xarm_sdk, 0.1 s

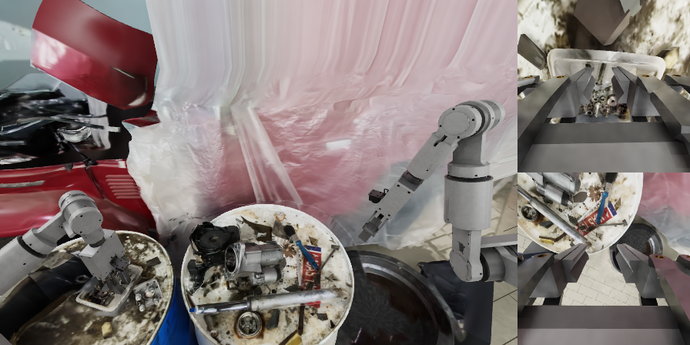R 558 -290 269, 15 16 -98, 71 -70 0, 41. L 529 443 51, -1 0 -100, -98 18 1, 25. Base. Camera 102 2 786, 82 1 -58, 1 -100 -1
right.set_servo_cartesian([557.6, -289.7, 268.5, -179.8, -12.5, 45.3])
right.set_gripper_position(471)
left.set_servo_cartesian([528.5, 443.4, 51.4, 179.6, 0.2, -100.5])
left.set_gripper_position(281)
base.move(0.0, 0.0, 0.0)

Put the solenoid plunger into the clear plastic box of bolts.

right.set_servo_cartesian([557.6, -289.8, 268.5, -179.8, -12.5, 45.3])
right.set_gripper_position(463)
left.set_servo_cartesian([529.5, 442.0, 74.1, 179.8, 0.1, -100.4])
left.set_gripper_position(291)
